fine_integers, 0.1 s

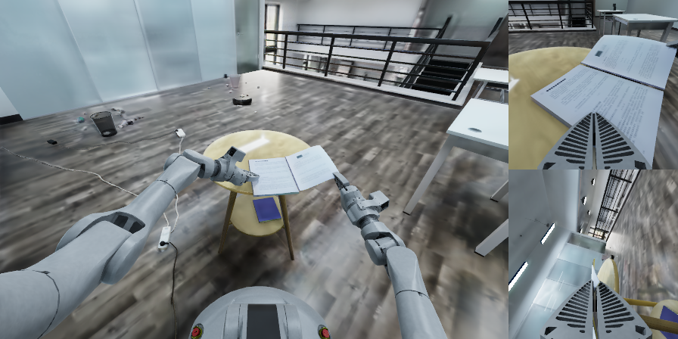R 552 -306 73, 99 11 0, 3 -30 -95, 3. L 594 17 28, 53 -63 -57, -76 -64 -1, 0. Base. Camera -112 26 584, 81 0 -59, 1 -100 0
55223,-30584,7302,-14602,9590,-13531,306,59410,1733,2823,22515,-10558,11890,8,0,0,0

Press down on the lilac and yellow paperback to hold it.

55266,-30966,6194,-14135,9992,-12970,60,59246,1953,2328,22592,-10518,11770,39,-11,-7,1
